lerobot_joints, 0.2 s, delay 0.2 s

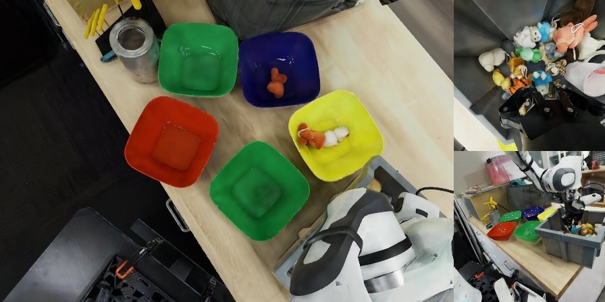R joints -29 28 -1 -112 0 138 -86, 526 -314 84, -4 -1 -100, -82 57 2, 38. Camera 394 -31 863, 15 11 -98, 58 -82 0
{"j1.pos": -29.4, "j2.pos": 27.7, "j3.pos": -1.3, "j4.pos": -111.7, "j5.pos": -0.5, "j6.pos": 137.7, "j7.pos": -86.2, "grip.pos": 43}

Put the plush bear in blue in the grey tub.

{"j1.pos": -30.4, "j2.pos": 26.9, "j3.pos": -0.7, "j4.pos": -113.6, "j5.pos": 1.6, "j6.pos": 140.1, "j7.pos": -87.4, "grip.pos": 66}
